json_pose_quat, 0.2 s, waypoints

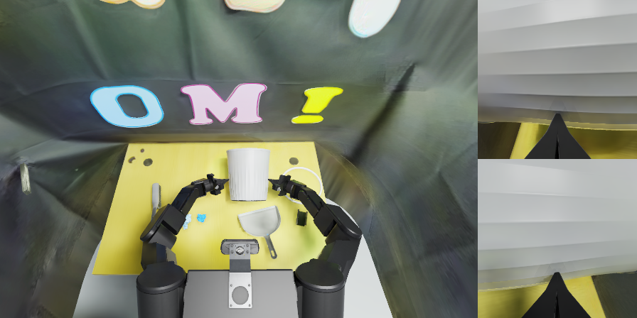R 576 -155 160, 57 75 -32, 70 -24 68, 0. L 582 64 159, 47 -83 -31, -73 -16 -67, 0. Camera -102 -6 1347, 56 1 -83, -1 -100 -2
{"right": {"position": [0.576, -0.155, 0.160], "rotation": [0.036, -0.530, -0.616, -0.581], "gripper": 0.000}, "left": {"position": [0.582, 0.064, 0.159], "rotation": [0.081, 0.491, -0.643, 0.582], "gripper": 0.000}}

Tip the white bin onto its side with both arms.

{"right": {"position": [0.574, -0.117, 0.171], "rotation": [0.105, -0.562, -0.574, -0.587]}, "left": {"position": [0.581, 0.050, 0.173], "rotation": [0.134, 0.528, -0.599, 0.587]}}
